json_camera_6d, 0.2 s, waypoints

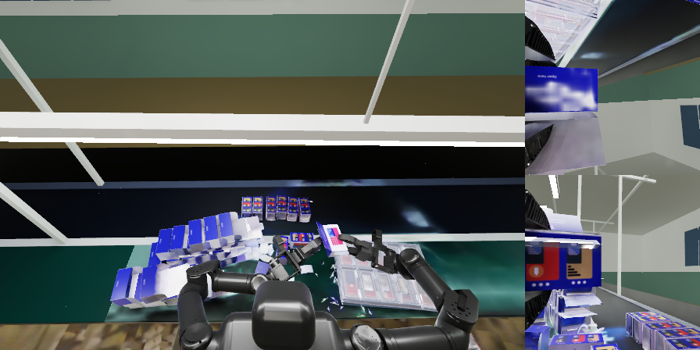R 335 295 1049, -92 -33 20, -8 67 74, 60. L 262 300 1036, 83 -34 43, 11 -67 -74, 68. Camera 1177, 0 -70 -72
{"right": {"position": [0.335, 0.295, 1.049], "rotation": [0.380, -0.665, 0.643, -0.076, 0.670, 0.739], "gripper": 0.060}, "left": {"position": [0.262, 0.300, 1.036], "rotation": [-0.539, -0.662, 0.521, 0.110, -0.668, -0.736], "gripper": 0.068}}

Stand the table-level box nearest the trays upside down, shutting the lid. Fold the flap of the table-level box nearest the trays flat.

{"right": {"position": [0.339, 0.287, 1.041], "rotation": [0.381, -0.714, 0.587, 0.062, 0.654, 0.754], "gripper": 0.054}, "left": {"position": [0.215, 0.299, 1.031], "rotation": [-0.546, -0.659, 0.517, 0.112, -0.669, -0.735], "gripper": 0.080}}
